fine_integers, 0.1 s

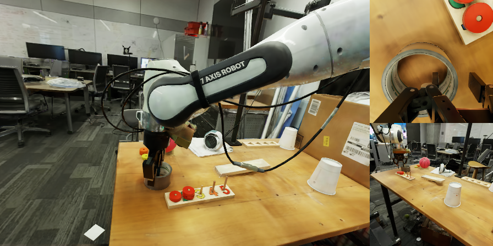R 574 442 43, 0 0 -100, -90 43 0, 40. Camera 106 510 387, 91 -28 -32, -26 -96 11
57398,44224,4291,16802,-26503,20,4032

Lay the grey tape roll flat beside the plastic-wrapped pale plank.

57398,44224,4291,16802,-26503,20,13
